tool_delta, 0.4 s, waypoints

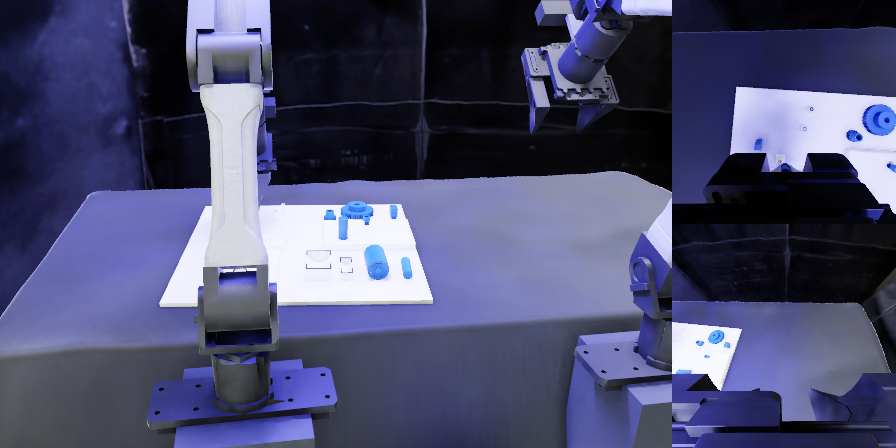R 346 233 966, -10 71 69, 99 1 14, 74. L -143 379 1017, -3 92 39, 100 -1 9, 11. Camera 441, 0 38 93, 100 0 0

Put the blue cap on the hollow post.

R500500500 L497493504501498499489
